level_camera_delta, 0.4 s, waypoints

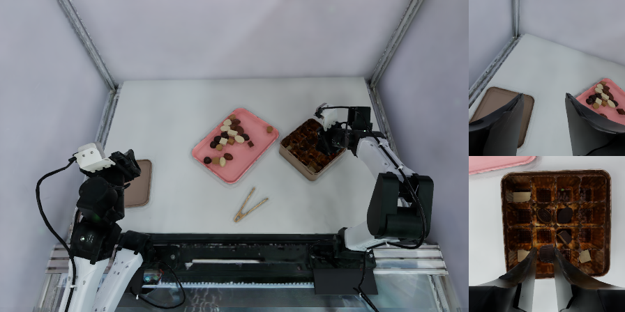R 270 839 527, -45 69 56, 78 0 63, 17. L -330 653 385, -23 6 97, 95 -21 23, 53. Camera 957, -3 87 50, 100 3 0

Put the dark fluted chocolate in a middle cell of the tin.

R498498499501497502483 L500500500501499500501
